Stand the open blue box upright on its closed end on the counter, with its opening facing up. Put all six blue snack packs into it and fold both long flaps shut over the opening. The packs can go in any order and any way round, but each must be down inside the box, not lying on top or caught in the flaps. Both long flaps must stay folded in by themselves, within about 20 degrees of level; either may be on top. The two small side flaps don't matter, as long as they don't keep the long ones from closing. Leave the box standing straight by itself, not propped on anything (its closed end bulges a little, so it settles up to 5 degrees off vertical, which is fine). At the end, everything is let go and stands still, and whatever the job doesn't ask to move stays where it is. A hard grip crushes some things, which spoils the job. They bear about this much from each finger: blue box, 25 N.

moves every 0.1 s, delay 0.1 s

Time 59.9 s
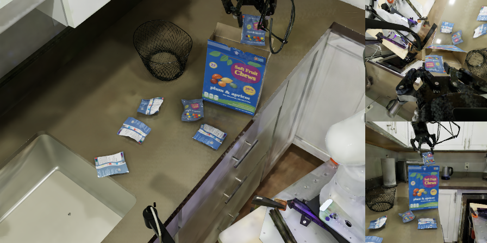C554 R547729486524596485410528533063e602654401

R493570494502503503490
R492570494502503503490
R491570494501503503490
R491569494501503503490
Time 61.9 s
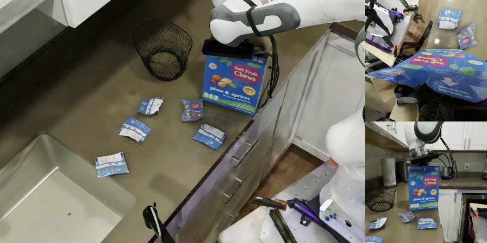C554 R544772482522596486410526536073e599654409

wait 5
R500488501
R500476502
R501453503
R504433502
R505418501
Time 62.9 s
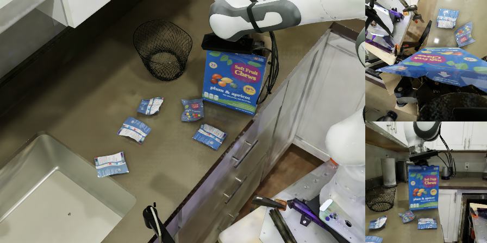C554 R544767484522597487411525537073e600654408

R504412499
R501415496497499502500
R498419493496500503500
R474446475491507510500
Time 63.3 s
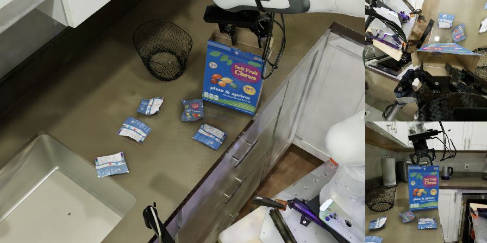C554 R545744487523597489411526538073e602654402

R451471458488513517500
R433493445485518521500
R427505439485521521500
R424512438486521521505
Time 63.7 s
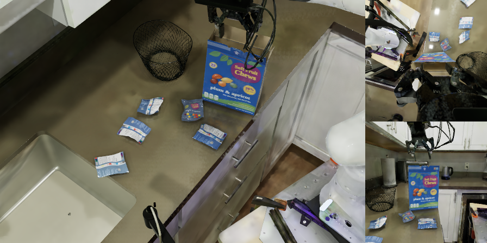C554 R532734477506597478413515547073e603654399

R424518440487522521505
R426523440488522521506
R428526442489523520500
R431530443489523520500
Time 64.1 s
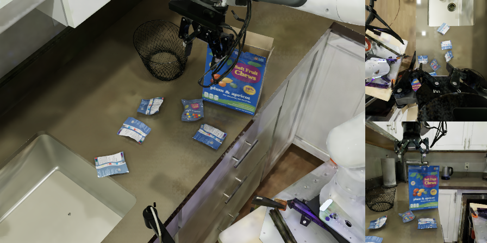C554 R507739460479592467422505562079e603654398

R434533445489524520500
R437539448489524520500
R440544451489524520500
R443553456489524520500
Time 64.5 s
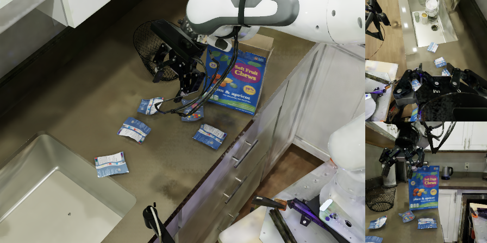C554 R485749444453581464437498578080e602654396

R446559461489523521500
R464547476492516514500
R470549483492514513500
R477537493493511511500
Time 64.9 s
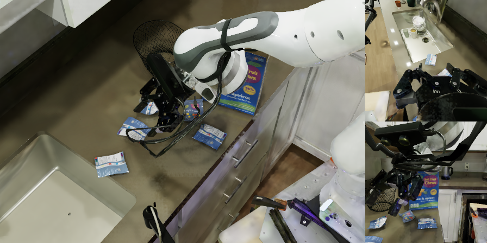C554 R471764431432567470456496590080e597655402

R473540492493513514500
R475535493494511511500
R476542494494512512500
R478549495494513512500
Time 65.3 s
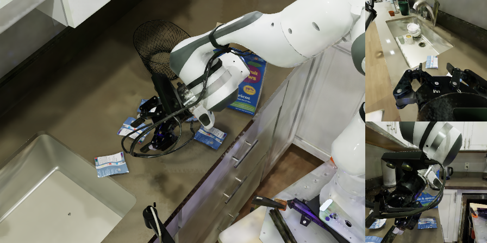C554 R467776428422556474467498594080e589657414

R481544500495511511500
R484537503496509509500
R485520506498506507500
R486505506499504506500
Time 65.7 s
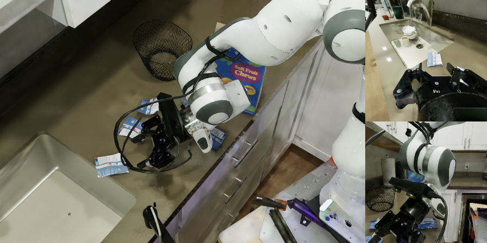C554 R465790426416550478475501597080e581663426

R487495505500503505500
R488490504500503505500
R490489503501503504500
R491490503501502504500
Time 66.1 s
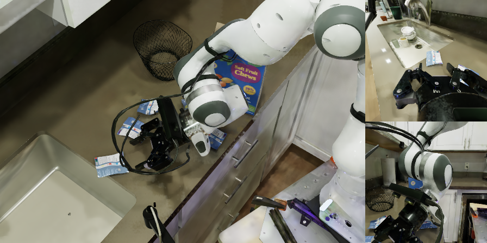C554 R463792426415548479477501597080e578665430

R494492503501502503500
R497495503
R499497502
R501498501
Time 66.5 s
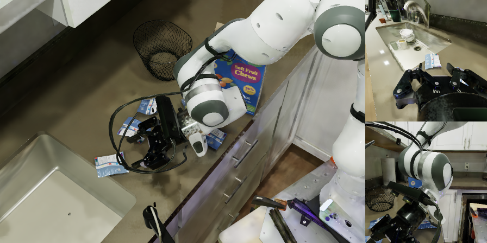C554 R461790427413546481479500598080e578665430

hold
hold
hold
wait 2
R502500499
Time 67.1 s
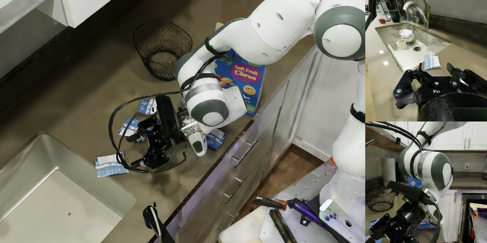C554 R461790427413545481479500598080e578665430

R502501499
R502501499
R502501499
hold
hold
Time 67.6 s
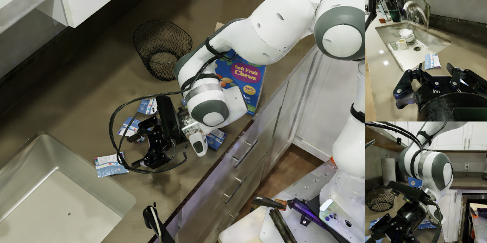C554 R461790427413545481479499598080e578665430

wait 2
R491509498499499500500
R482519496
R475526495
R470533495
R474533498
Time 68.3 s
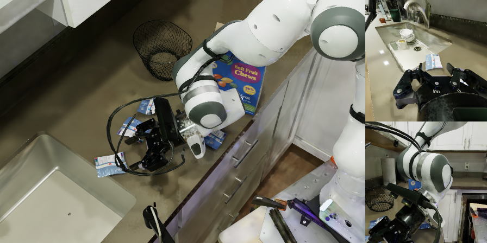C554 R459792426413545481478500598080e576667431

R480531501
R486526503
R489520504
R491515503
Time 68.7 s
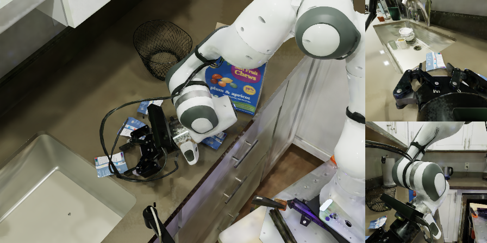C554 R455798425413545480478501598080e571672435

R492512502
R493511501
R493511501
R493511501500499500490
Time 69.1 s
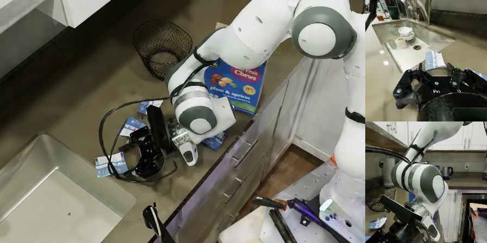C554 R455800425413545480478501598080e570673436

R493511502500499500490
R494510502500499500477
R494508501500499500485
R494507501501499500460
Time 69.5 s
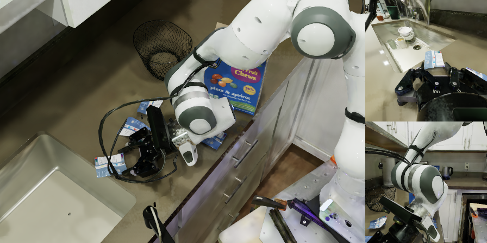C554 R455800425413545480478501598066e570673436

R494506501501499500464
R495490502502498499464
R496474503503497498464
R504448507505495496490
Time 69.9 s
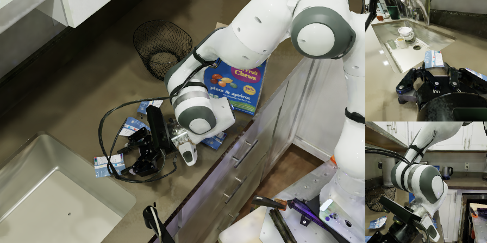C554 R454799425413545480478500598063e571672435

R512427512507493493490
R523413521509493491490
R534409527512493490490
R546414532514493489490
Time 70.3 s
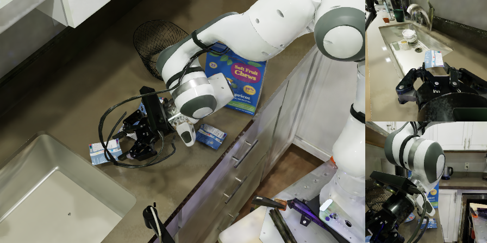C554 R454780428416549476470496595063e580664426

R554421535515493488490
R559427537515493487490
R563431538514492486490
R566436542515491486490
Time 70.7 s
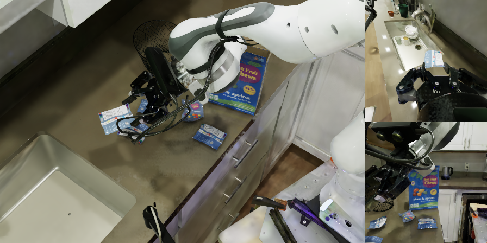C554 R465754438423559476461485591063e597655402

R567440545515491485490
R568446549516490484490
R568451551517489484490
R567456555518488483490
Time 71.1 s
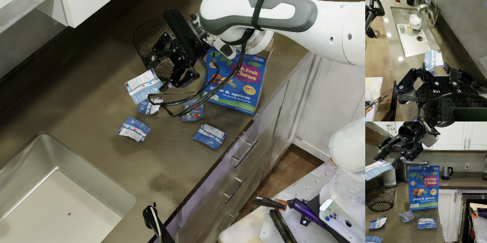C554 R484735450434572479449477583063e608656383

R566459558519487483490
R567465562520486482490
R568470565521484482490
R569479569523482481490
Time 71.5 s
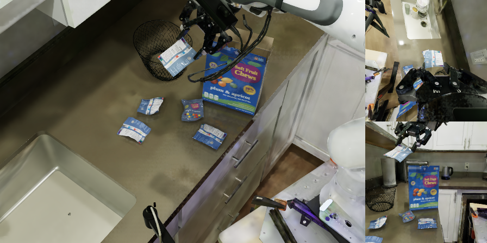C554 R504722464448584487436471571063e611658377

R571485571523481480490
R564492565521482481490
R557497559519483482490
R543500547515486485490
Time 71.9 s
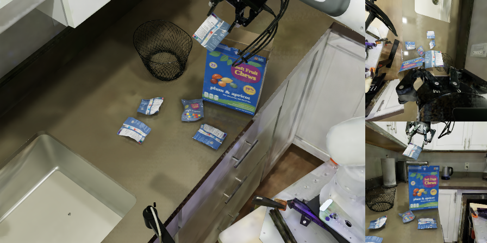C554 R525718481464593500421470553063e610658377

R532501538511488488490
R519501528507492492490
R511500523505495494490
R506499520504496496490
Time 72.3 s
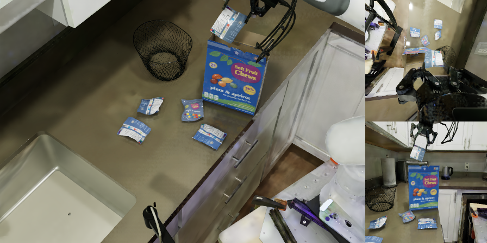C554 R533718487472596505414472543063e609657377

R505499518503497496490
R504499518503497496490
R504499518503498496490
R502499516502498497490
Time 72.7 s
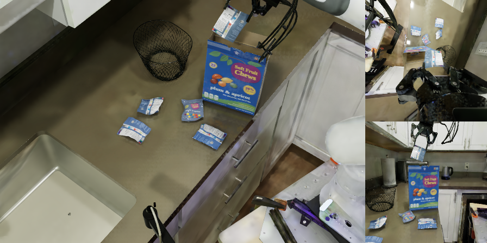C554 R535718488473596506413473542063e609657378

R499500512
R498501508
R498501504
hold
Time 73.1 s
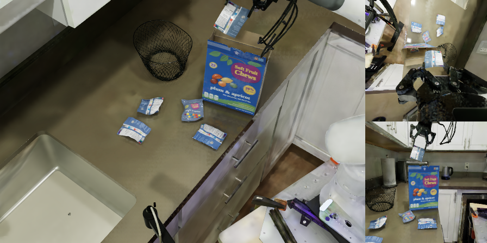C554 R535718492475597507412475540063e607657380

hold
hold
hold
hold
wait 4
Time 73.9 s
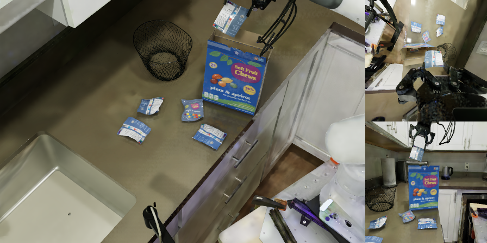C554 R535718492475597507412475540063e607656381

R501501498
R501502499
R501502499
R500502499
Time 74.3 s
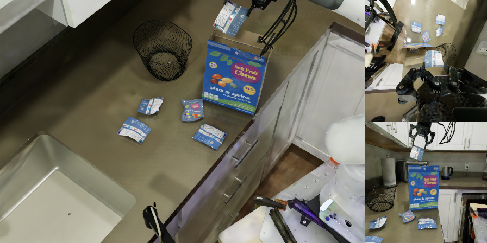C554 R535718492476597507412475539063e607657380

hold
hold
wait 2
R498510500
R497520499
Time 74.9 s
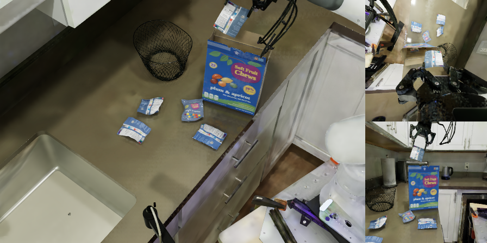C554 R535718492476597507412475540063e607657380

R496539497
R494553495
R493563493
R492567492
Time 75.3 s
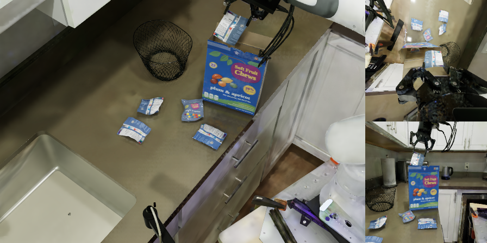C554 R535729492477597509412476540063e607657380

R492567492
R492567492499499503490
R492566492499499503490
R491567492499499503490
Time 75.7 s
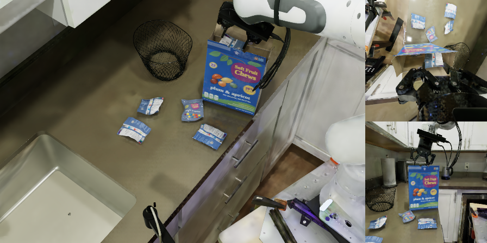C554 R535748491477597509412476541063e606656382

R491560493498498503490
R491553494498498502490
R490539495498498502490
R489529496498498503490
